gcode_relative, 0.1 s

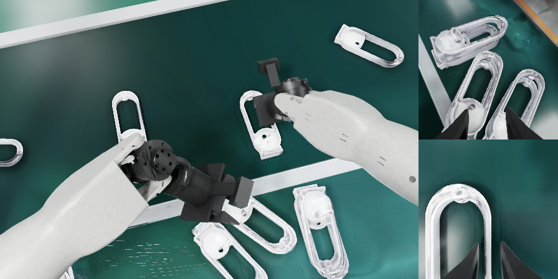R 662 -277 15, 40 0 -92, 2 -100 1, 21. L 406 -113 167, -32 -61 -73, -86 51 -5, 36. Camera 166 -3 1008, 42 -11 -90, -25 -97 0

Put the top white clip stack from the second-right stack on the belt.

T1 G91 G1 X0.0 Y0.0 Z0.0 A0.0 B0.0 C0.0 S22.6
T2 G91 G1 X-0.1 Y0.0 Z-0.3 A1.2 B-0.6 C-2.6 S36.1
